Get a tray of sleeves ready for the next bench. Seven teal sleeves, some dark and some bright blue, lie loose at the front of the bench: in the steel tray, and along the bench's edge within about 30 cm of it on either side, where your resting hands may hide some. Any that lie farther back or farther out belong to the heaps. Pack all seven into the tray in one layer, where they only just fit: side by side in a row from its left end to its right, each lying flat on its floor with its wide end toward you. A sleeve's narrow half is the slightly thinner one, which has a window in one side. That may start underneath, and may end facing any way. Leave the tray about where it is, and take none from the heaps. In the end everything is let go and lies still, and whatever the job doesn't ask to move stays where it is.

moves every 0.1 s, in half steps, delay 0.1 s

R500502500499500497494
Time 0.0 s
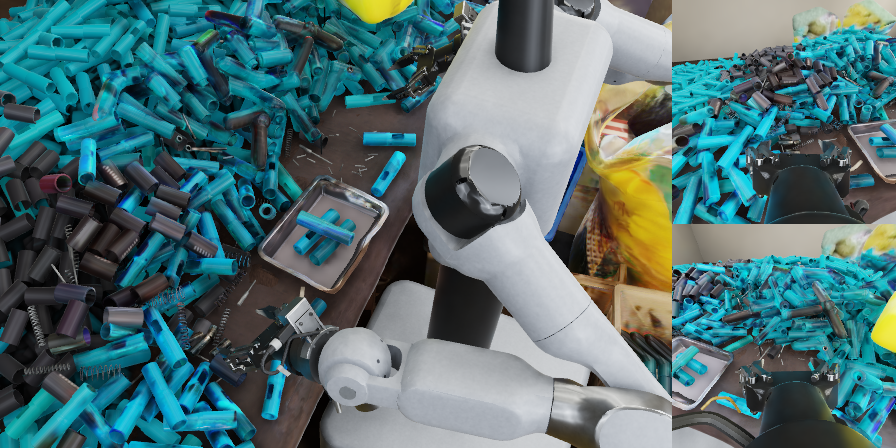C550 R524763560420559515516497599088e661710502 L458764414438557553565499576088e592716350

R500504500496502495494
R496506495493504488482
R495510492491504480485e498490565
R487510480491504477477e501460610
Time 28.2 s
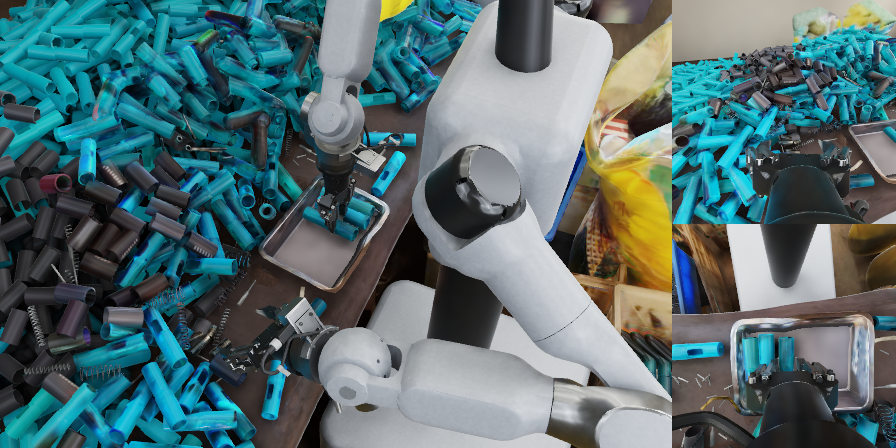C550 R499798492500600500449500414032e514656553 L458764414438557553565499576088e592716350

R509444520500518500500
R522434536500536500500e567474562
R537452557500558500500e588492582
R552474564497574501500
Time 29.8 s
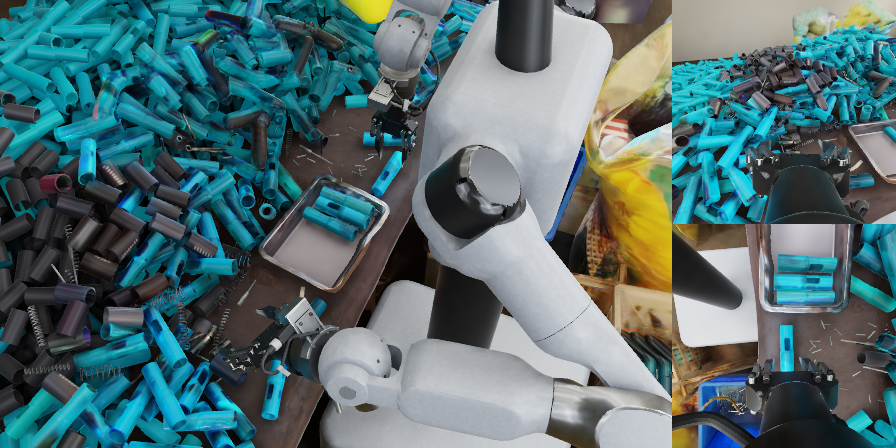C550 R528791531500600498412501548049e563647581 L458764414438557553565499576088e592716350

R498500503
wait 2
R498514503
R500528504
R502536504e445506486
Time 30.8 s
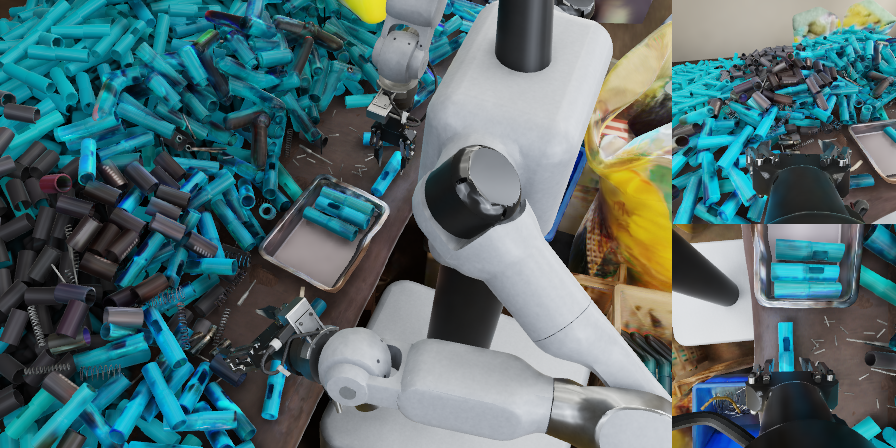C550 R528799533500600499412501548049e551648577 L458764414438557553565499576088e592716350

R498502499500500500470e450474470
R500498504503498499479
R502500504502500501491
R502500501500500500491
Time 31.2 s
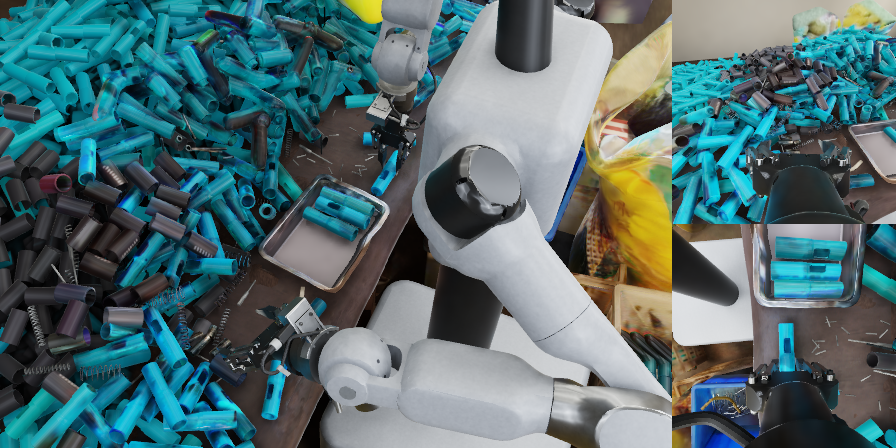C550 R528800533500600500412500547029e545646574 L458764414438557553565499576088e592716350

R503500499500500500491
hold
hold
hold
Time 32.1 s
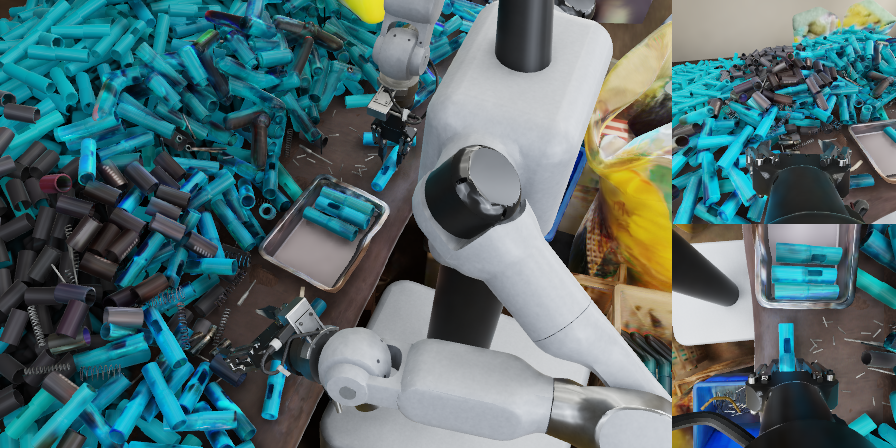C550 R528797532500600500412500547029e547643574 L458764414438557553565499576088e592716350

R452442438499552502490
R443464423499568502490
R439484413499572502490e430518472
R436496414499574502490e405510449
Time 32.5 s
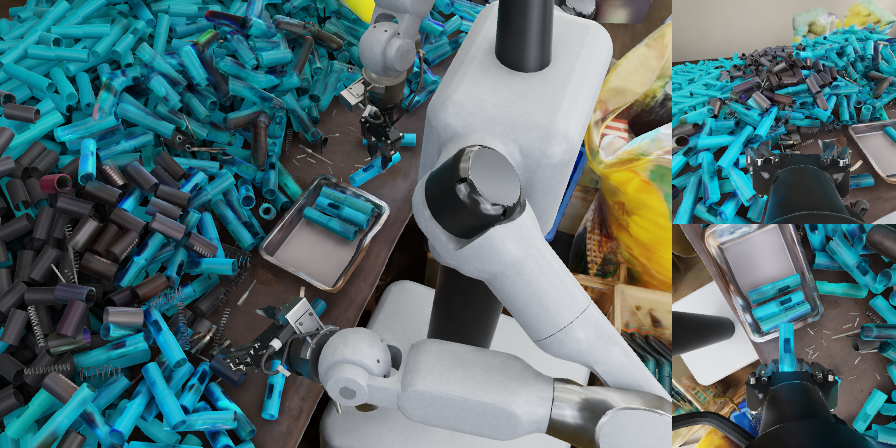C550 R520785520501600500443500582029e544639570 L458764414438557553565499576088e592716350

R432500416502578501490
R435502416500578500490
R433506415499574502490
R434510417501574503490e478662538
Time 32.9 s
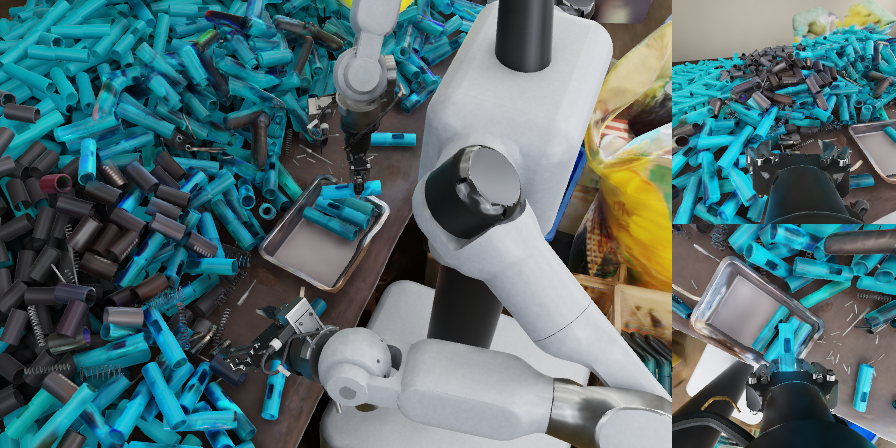C550 R508785503501600500497500600029e528646562 L458764414438557553565499576088e592716350

R437512420501570503490e512748570
R451516414494576498490e508732531
R464512434492550497490
R476508463496526500490
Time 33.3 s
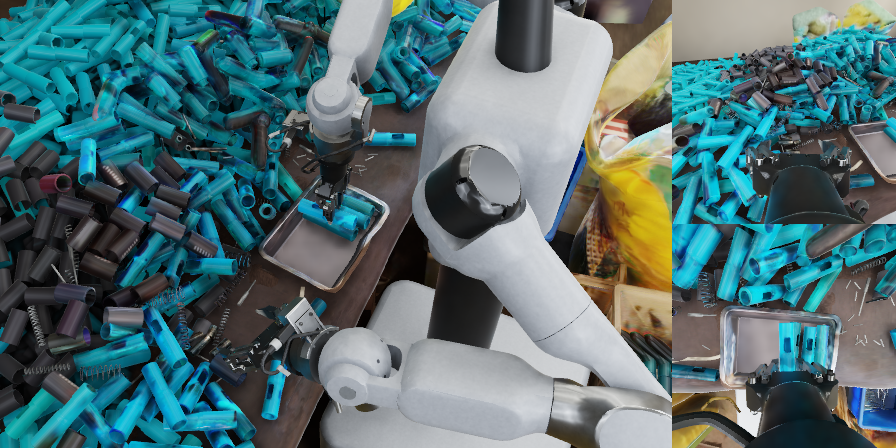C550 R497787489499600502541499591029e526679567 L458764414438557553565499576088e592716350

R488504490500512500490
R498502496
hold
hold
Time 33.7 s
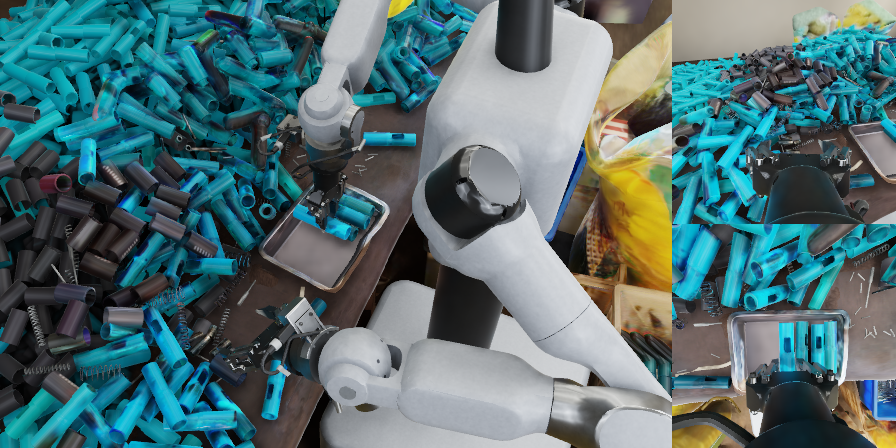C550 R495788485500600500551500586029e524685565 L458764414438557553565499576088e592716350

hold
R501512498
R502522497
R504534498
R503540499
R502538501
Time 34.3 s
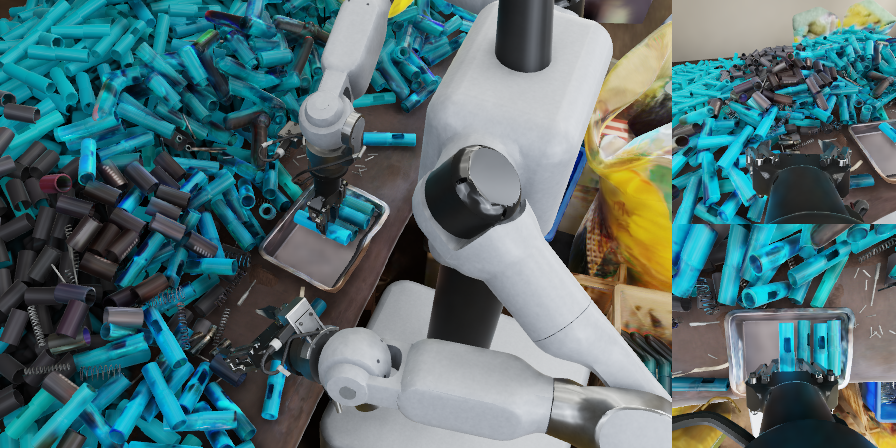C550 R495792484500600500551500586029e524688564 L458764414438557553565499576088e592716350

R500534500
R501524503
R502516504
R505508508
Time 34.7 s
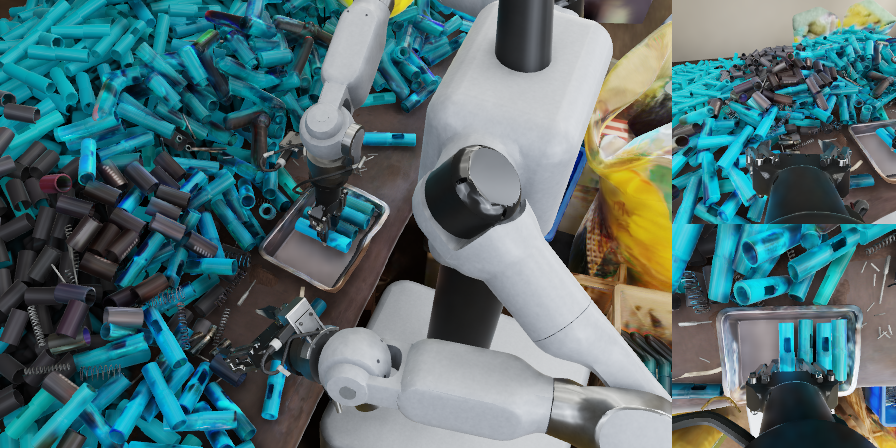C550 R495798485500600500551500586029e524691563 L458764414438557553565499576088e592716350

R507506512
R506502506500500500514
hold
hold
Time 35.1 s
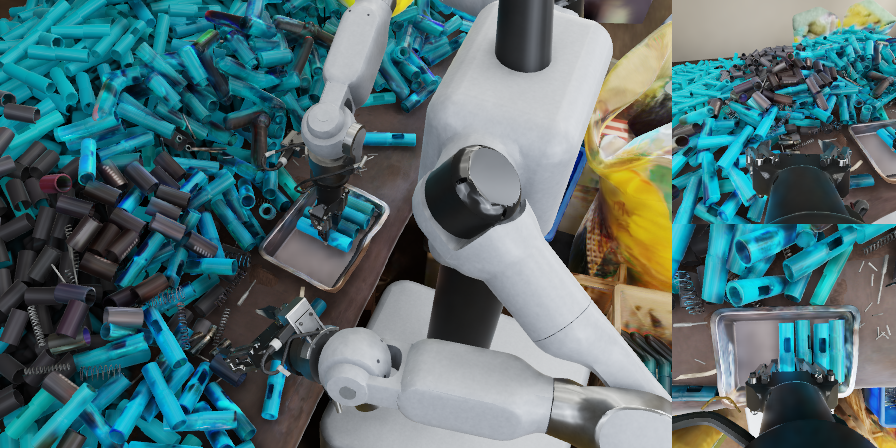C550 R496799486500600500551500586035e525691564 L458764414438557553565499576088e592716350

R501500498500500500492e496490500
R501500498500500500490e496490500
R498498499499500502492
hold
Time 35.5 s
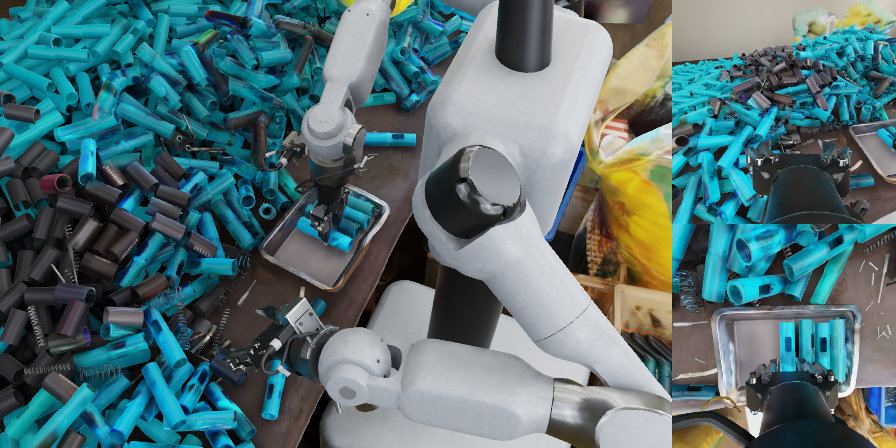C550 R496799486500600500551500586034e524690564 L458764414438557553565499576088e592716350

hold
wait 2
R501482503
R501464503
R511446531500494500500
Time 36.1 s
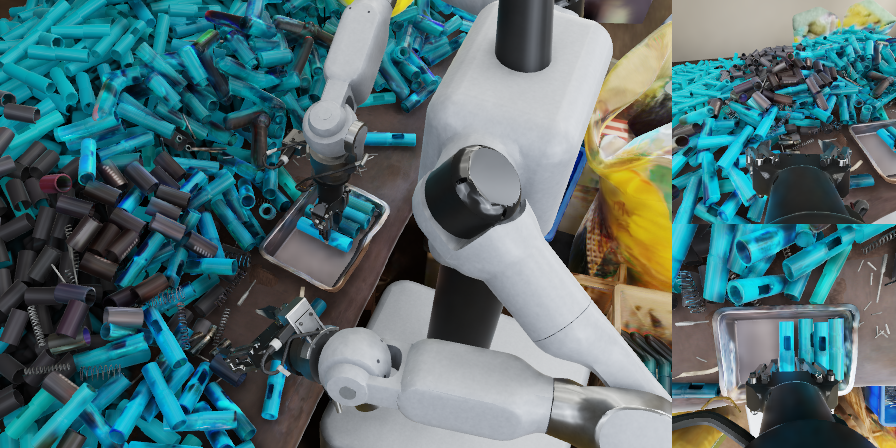C550 R496797486500600500551500586032e526688566 L458764414438557553565499576088e592716350

R523436557500488500500
R538452596500482500500
R552474616500476500500
R563494631500476500509
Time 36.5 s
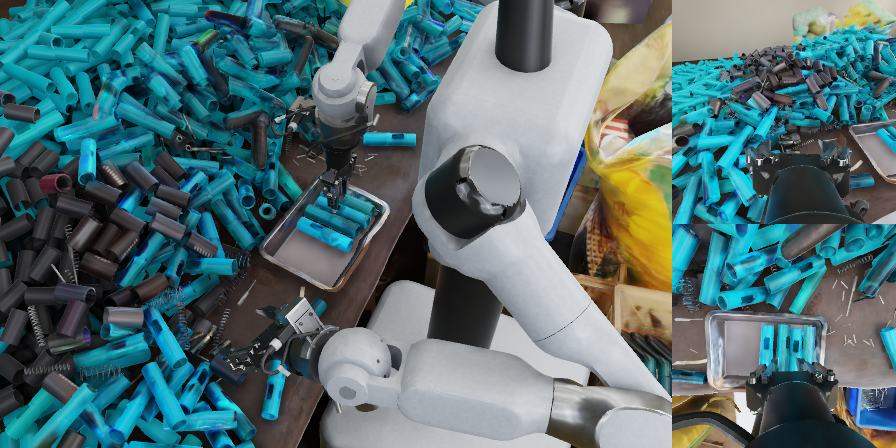C550 R501787501500600500542500591032e539679575 L458764414438557553565499576088e592716350

R561496627500476500509
R562500630501476498513
R557502629500476500508
R560508629500478500508
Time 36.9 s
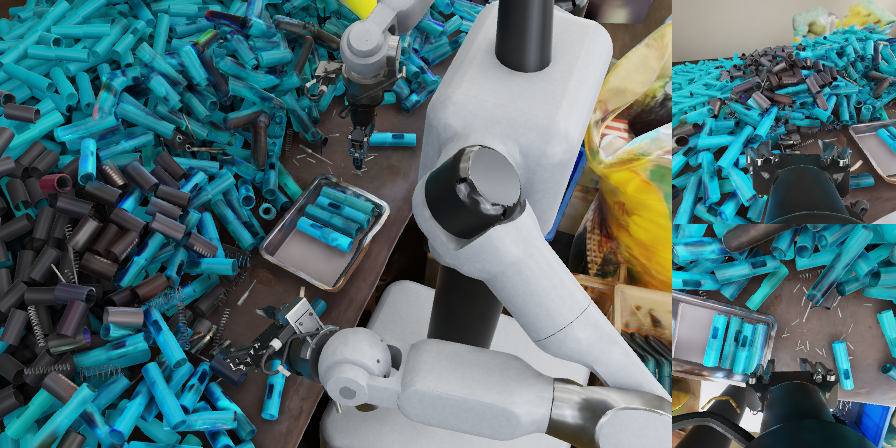C550 R513786528500600500523500597043e568672586 L458764414438557553565499576088e592716350

R560514629500478500500e590412493
R550520611501484498500e514368483
R546518613503482499500e496376481
R537516590504490498500e494416484
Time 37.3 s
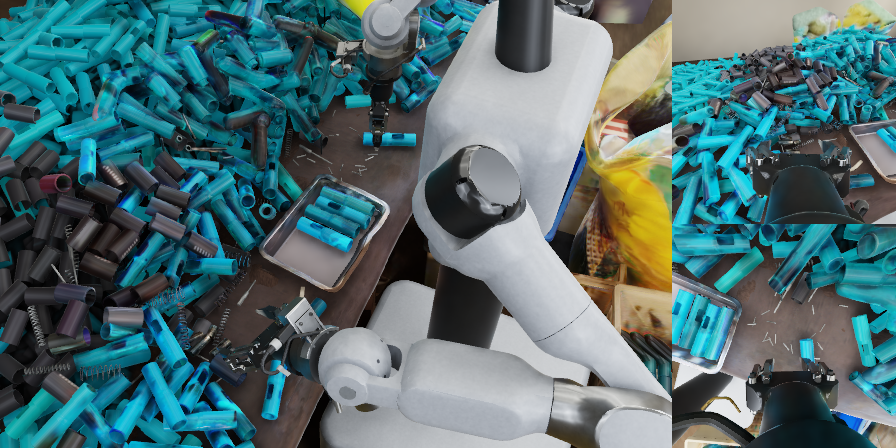C550 R522789547499600498508502600049e585662586 L458764414438557553565499576088e592716350

R519512548
R501504513
R501502506e492490497
Re492492497
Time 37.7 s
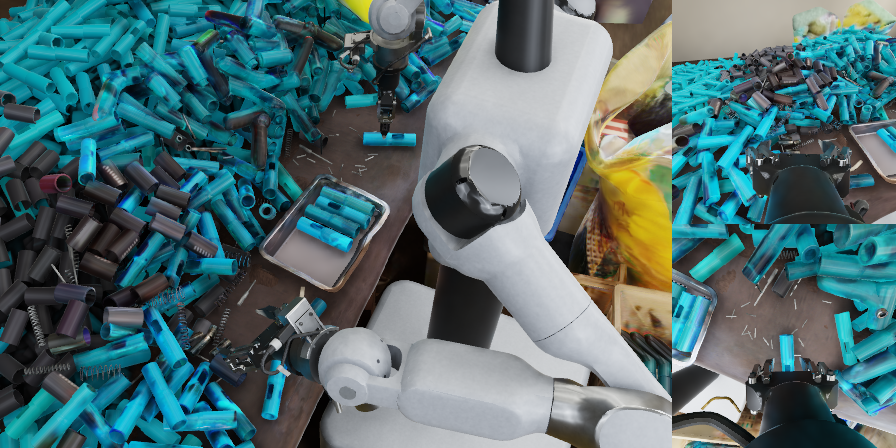C550 R526791555500600500506500600049e583652584 L458764414438557553565499576088e592716350

hold
hold
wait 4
R502516501500498500500
R501530503500494500500
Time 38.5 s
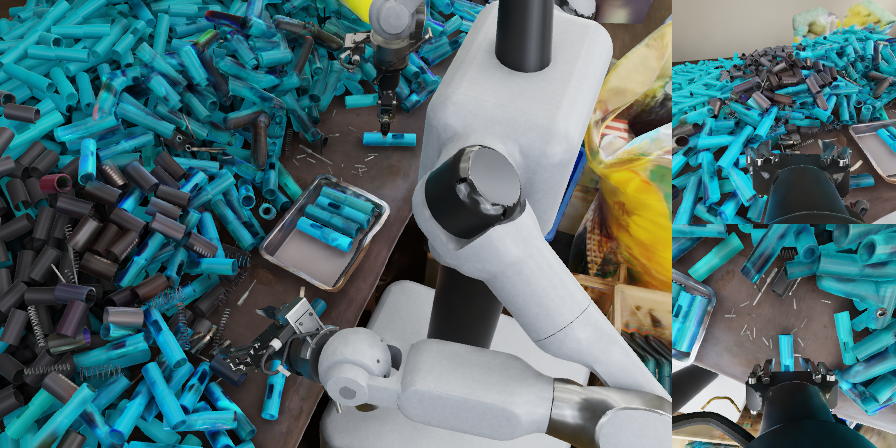C550 R526792556500600500506500600049e581651584 L458764414438557553565499576088e592716350

R503536502e442488494
R502536501e432482492
R507530504
R509526501
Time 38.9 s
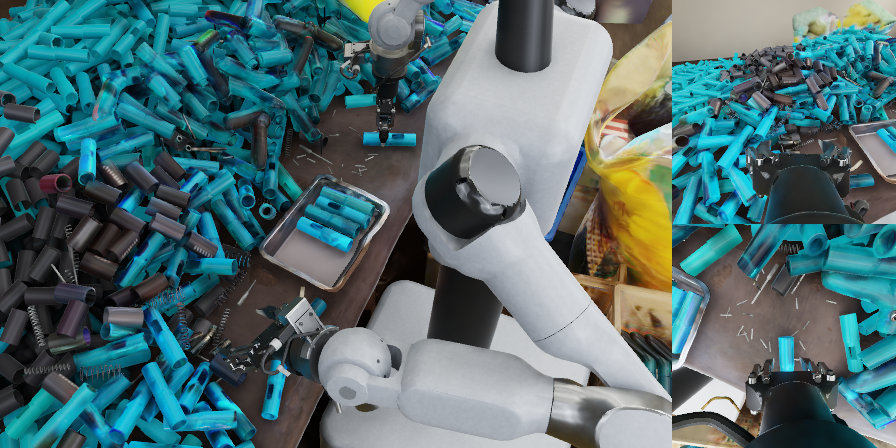C550 R525798556500600500503500600049e572650583 L458764414438557553565499576088e592716350

R503512499500500500470e457484489
R498502499500498500470e453472484
R501498503503498499479
R502500501500500500491
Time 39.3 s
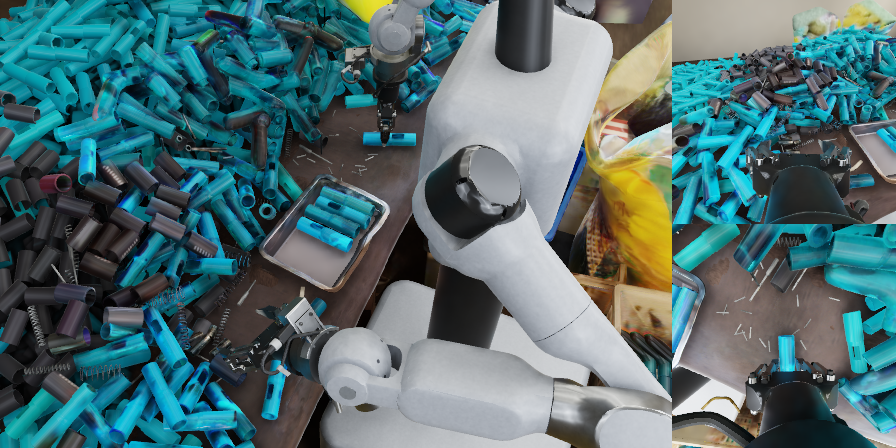C550 R526800556500600500503500600029e566648581 L458764414438557553565499576088e592716350

R501500498500500500491
R501500498500500500491
hold
hold
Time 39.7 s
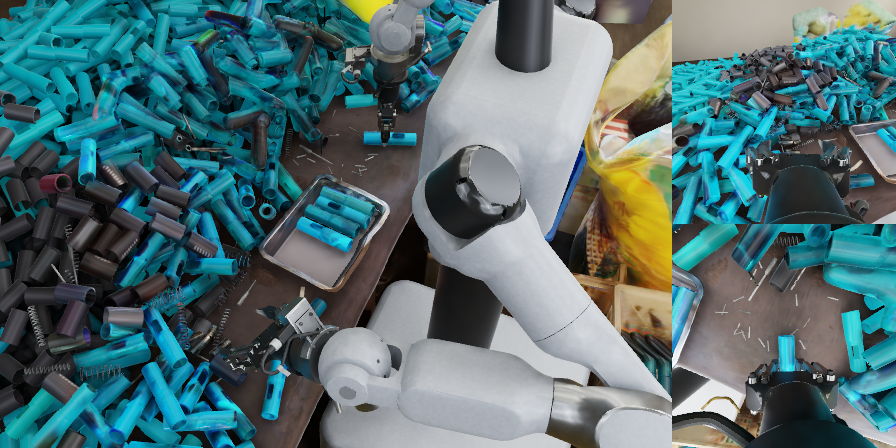C550 R526800556500600500503500600029e566647581 L458764414438557553565499576088e592716350

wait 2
R498482499
R499462497500498500490
R490440479500480500490e488436471
R483428460500462500490e466416457
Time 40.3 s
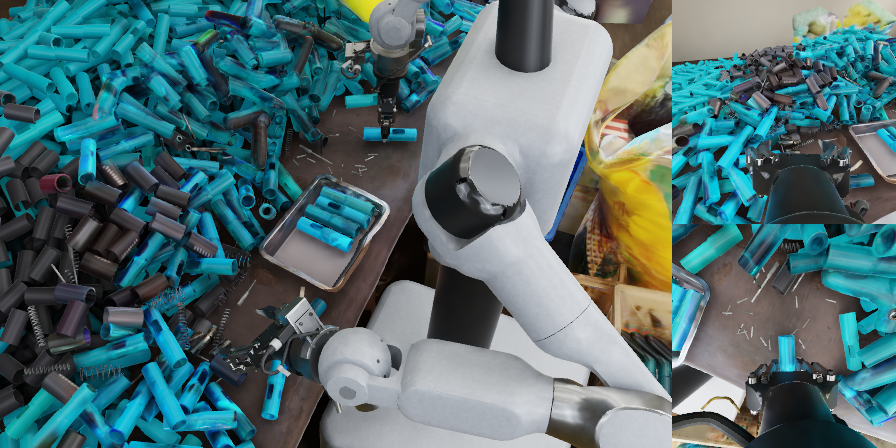C550 R526795555500600500500500600029e566643580 L458764414438557553565499576088e592716350

R471442438502438501490
R470464421500424500490
R464484408498418499490e393462437
R464496411499418497490e379468422
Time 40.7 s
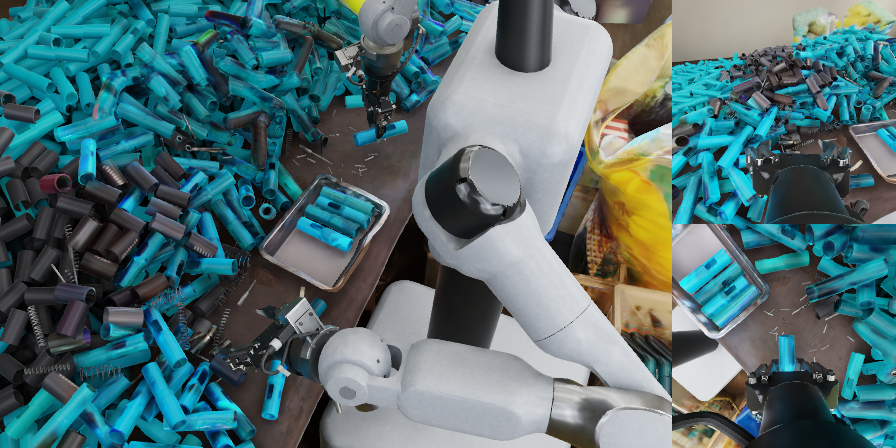C550 R519785542499600500455499589029e555632570 L458764414438557553565499576088e592716350

R466502412501418498490
R464502411500418500490
R466502409498418499490e411490420
R463500410499418497490e422494422
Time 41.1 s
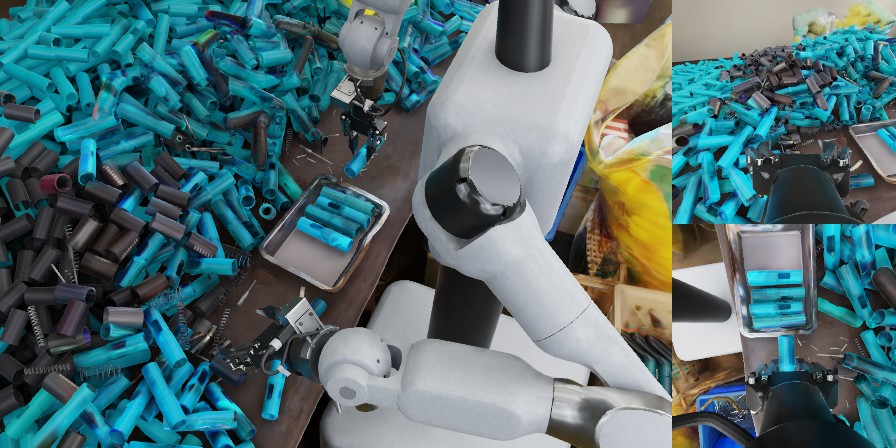C550 R511785524500600500412500548029e533627555 L458764414438557553565499576088e592716350

R460500415500418500490
R455502414499418502490
R458502414500420500490e453520455
R455502414502420501490e460528470
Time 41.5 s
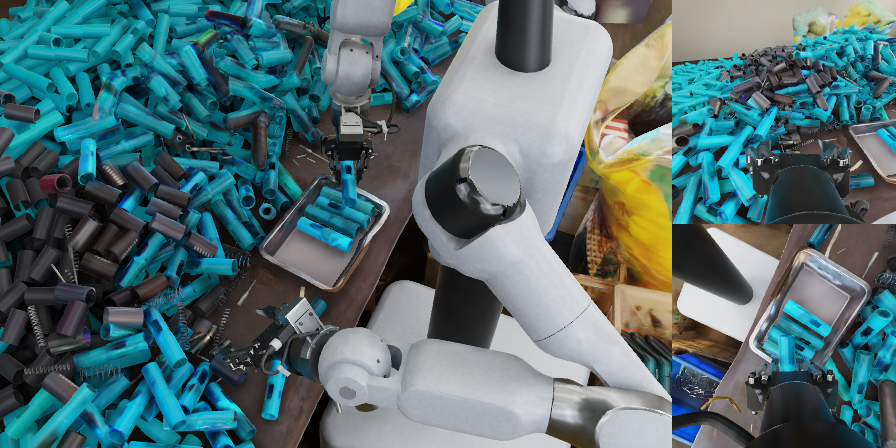C550 R504785506500600500401500488029e519627539 L458764414438557553565499576088e592716350

R455506412499420502490
R456508410500418500490
R456510420500424500490e462542474
R456510420499428502490e468566513
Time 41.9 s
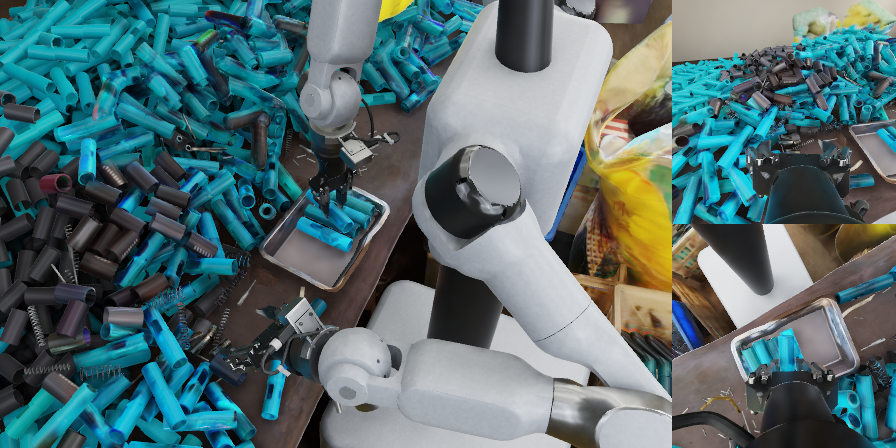C550 R496786488501600501425501434029e511631529 L458764414438557553565499576088e592716350

R470510443497454501490
R482506462497476501490
R489504491500490500490e496522514
R496502495e500518519
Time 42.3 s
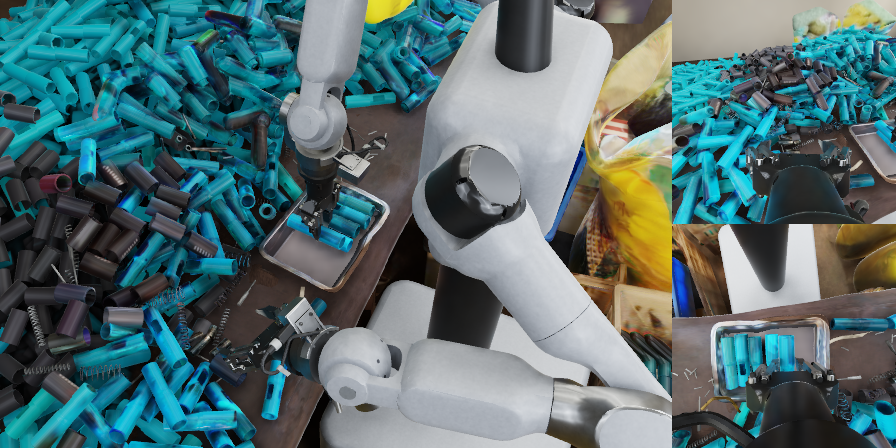C550 R491788479500600500449500414029e507639530 L458764414438557553565499576088e592716350

hold
R496498500
R494500501
R496500500
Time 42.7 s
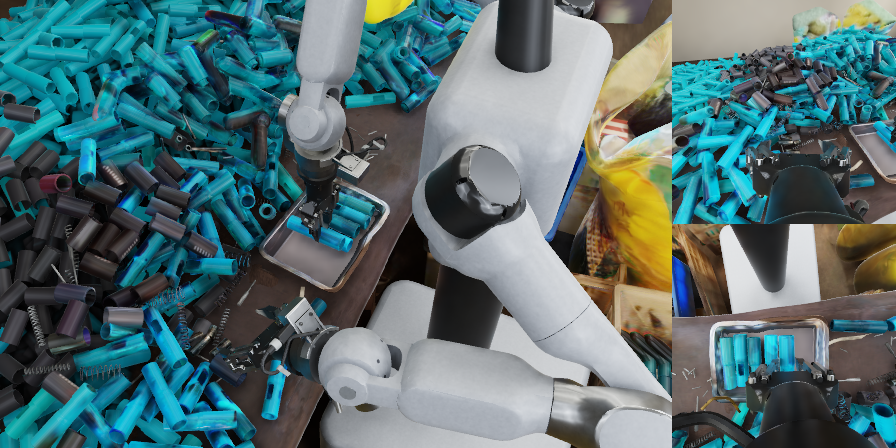C550 R491788478501600500449500414029e507641532 L458764414438557553565499576088e592716350

hold
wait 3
R500510500
R501520498500502500490
R501534498e492556531
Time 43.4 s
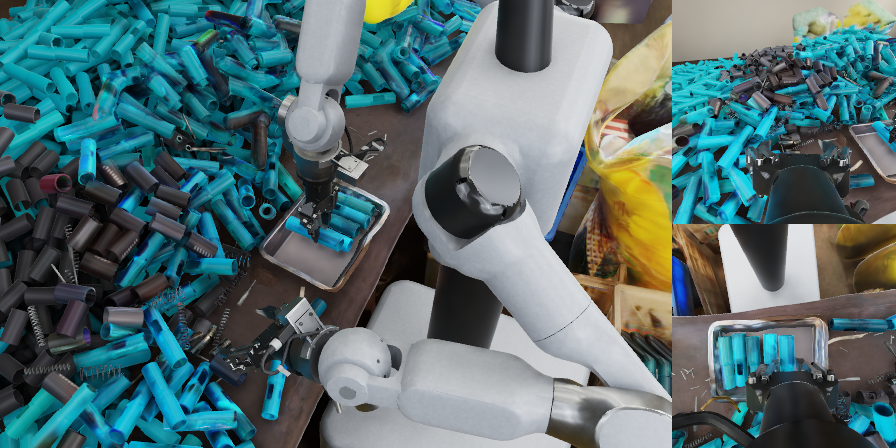C550 R491789478500600500449500414029e507642532 L458764414438557553565499576088e592716350

R500540500e493572541
R502538497
R500530496
R501520503e502548530
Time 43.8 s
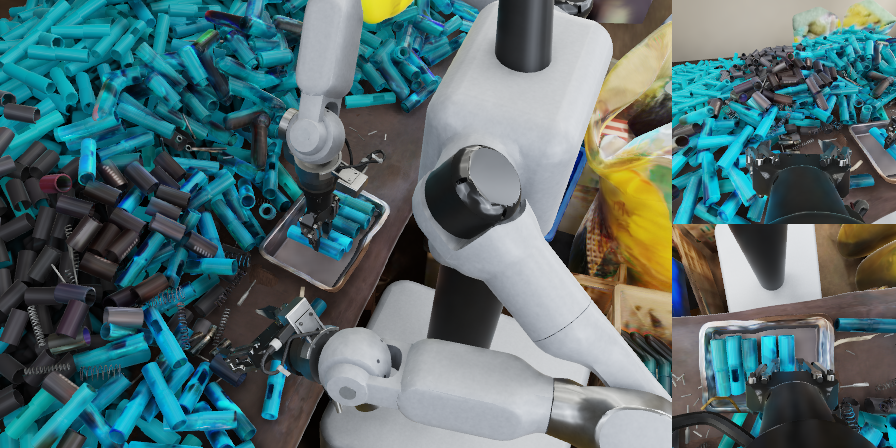C550 R491796478500600500448500414029e505653537 L458764414438557553565499576088e592716350

R504516505e511552543
R507508504
R507504507
R504500505500500500514e514530533
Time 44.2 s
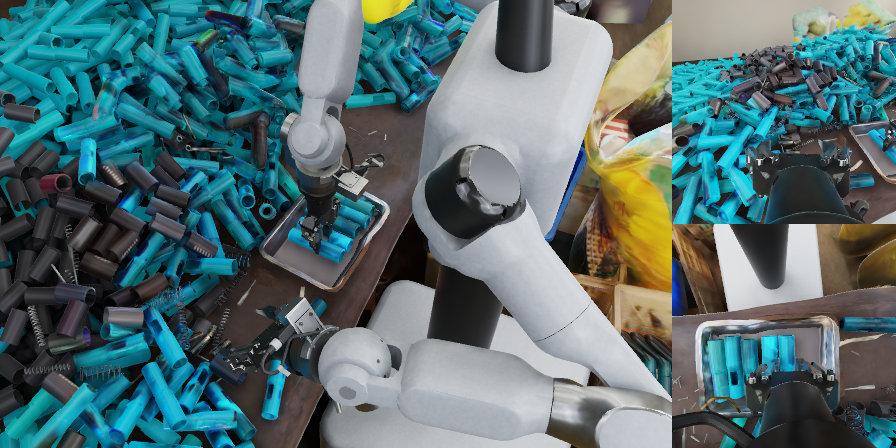C550 R491799479500600500448500414029e506660543 L458764414438557553565499576088e592716350

R503498502e514538533
R504498493
R502500497500500500492
R504500498500500500490
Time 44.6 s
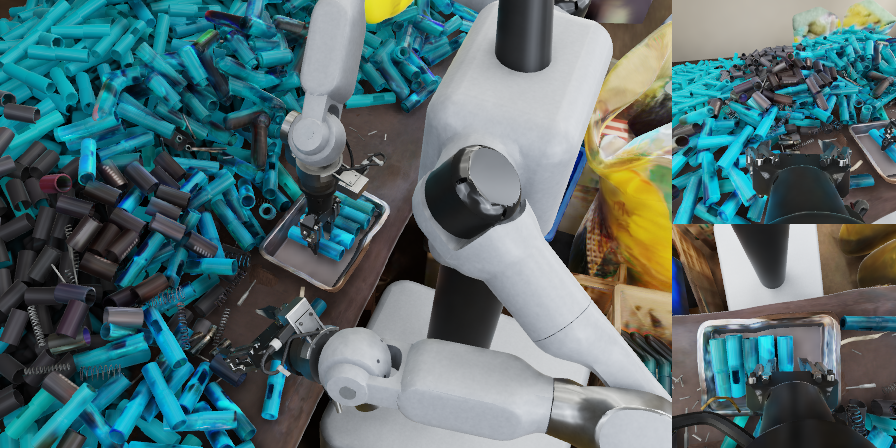C550 R491799480500600500448500415040e508664547 L458764414438557553565499576088e592716350

R504500498500500500492
hold
hold
hold
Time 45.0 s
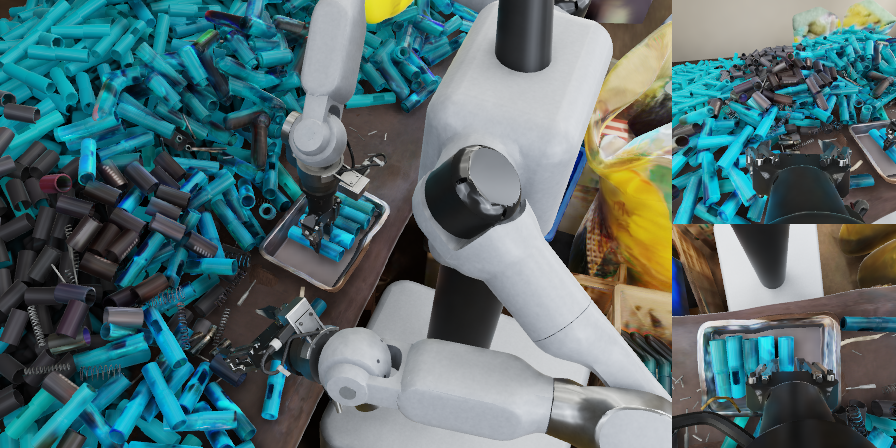C550 R492799480500600500448500415032e508665547 L458764414438557553565499576088e592716350

R502480501 L500502504493506500494
R502460501 L500504507485514502494
R511428528e543464551 L502508523465538503482
R524408551e570448573 L506514535447558502486e347434371
R544406583 L506514542444568502477e303410369
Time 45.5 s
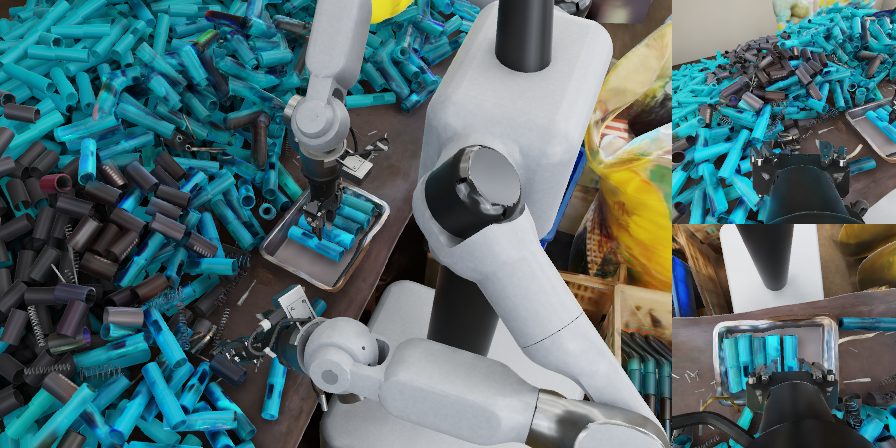C550 R494789484500600501448501415032e515659553 L458767416447567552577512563075e579712340

R557410600 L510518540445572500485
R565444618500500500509 L518524535451570499484
R564474615500498500509 L517524532456568498492
R569494615501500498513 L529530528458562495495e300396500
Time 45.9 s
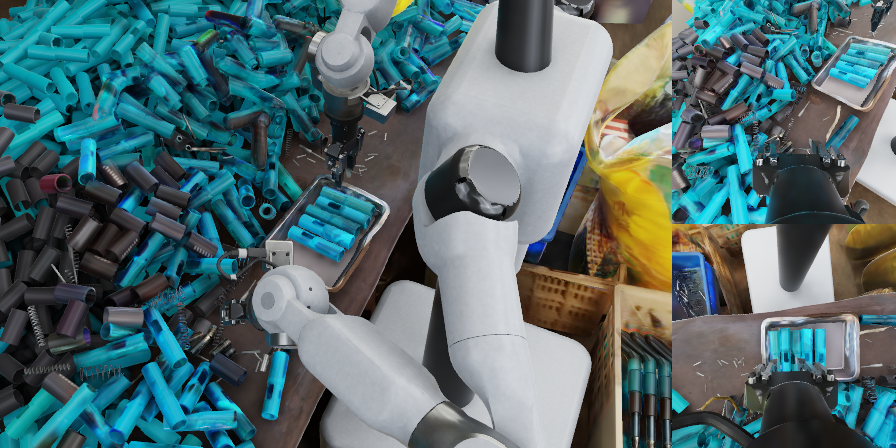C550 R504775505500600500448500414036e539648570 L461771424472585544596526511054e538693322

R565496613500500500508 L532532525460558496500e303388530
R563498609500502500508 L546540525462554492500
R557498603 L549544520462548492500
R538498570 L557552515462540492500
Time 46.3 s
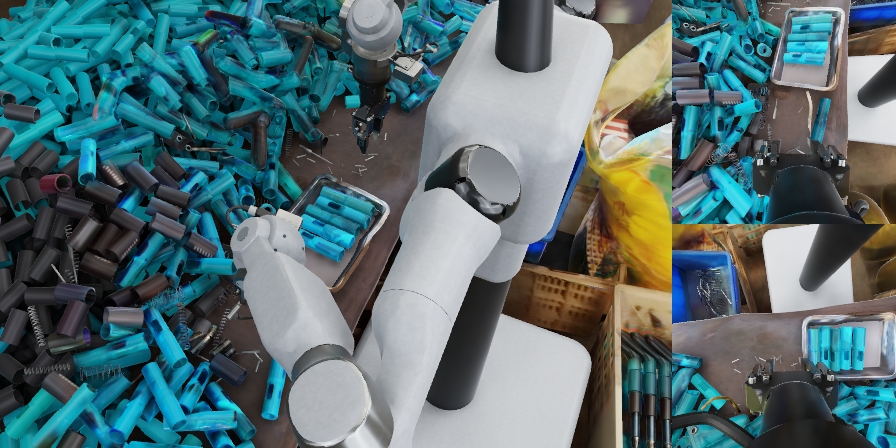C550 R517774528500600500449500414047e567647581 L468777430490596527592519466051e499671331

R520500539 L563560517462534492500
R508498517 L553558506467522493500e350392722
R503498507e515508502 L538552500472514496500e401440695
L521536497483508496500
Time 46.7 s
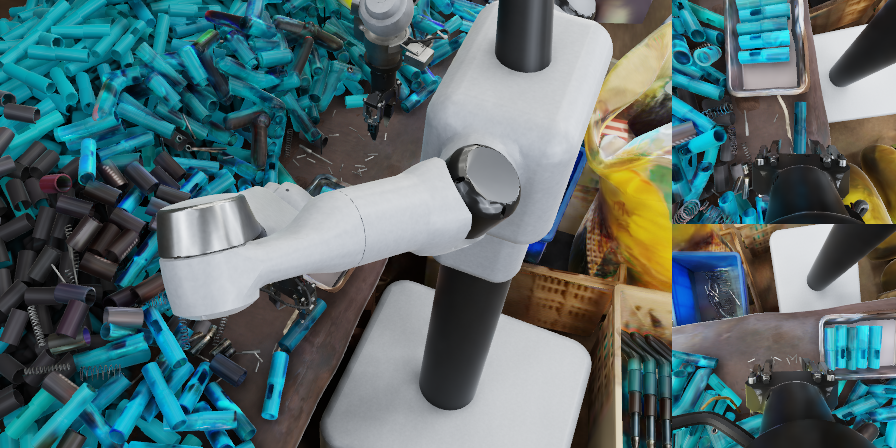C550 R522774535500600500448500415049e580650583 L480787434499600505584504446051e466650365

L508522498494504498500
L501510498e494490525
L501504498e498486522
L497498498
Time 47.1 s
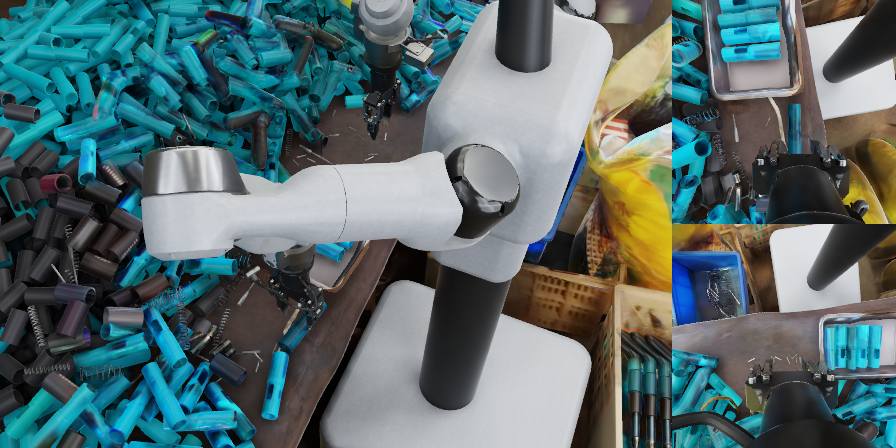C550 R521774535500600500448500415049e581650583 L482792433500600501583500444051e461647378

hold
hold
hold
L500514500
L503530499
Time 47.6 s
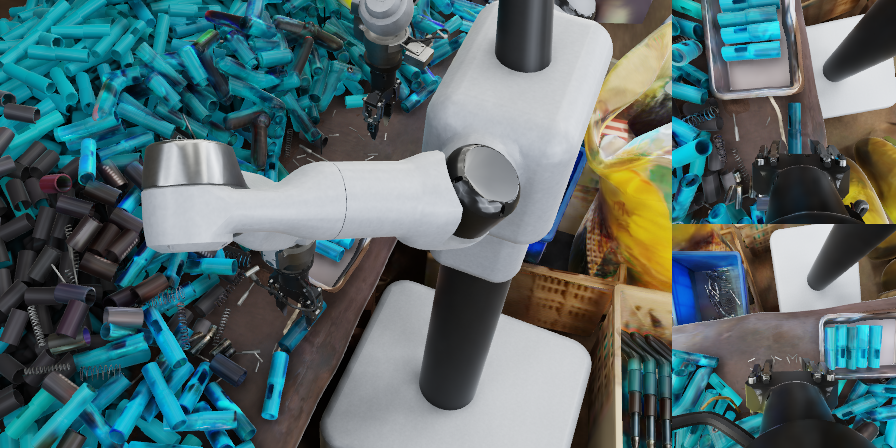C550 R521774535500600500448500415049e581650583 L482792433500600501583501444051e460647380

L504538500e480510549
L503538502e482504562
L499530494
L500526493
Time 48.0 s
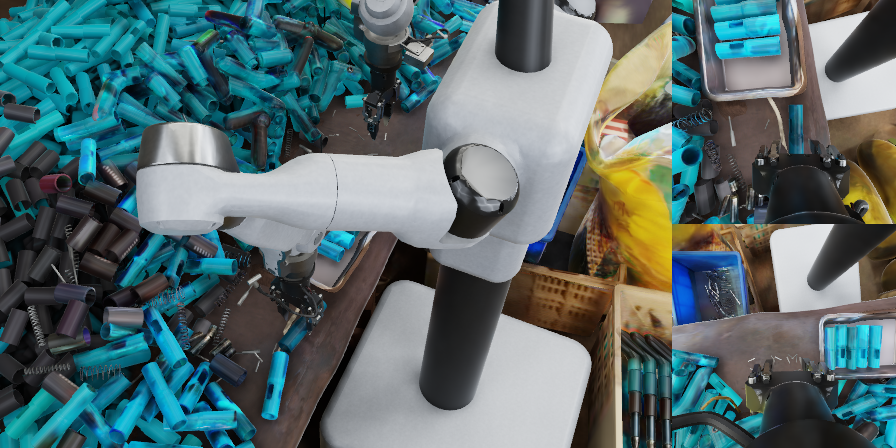C550 R521774535500600500448500415049e581650583 L482797434499600501583501444051e458648387

L502514497500500500470e494490543
L501504498500500500470e499476554
L496498495497502501479
L498498496499500502491
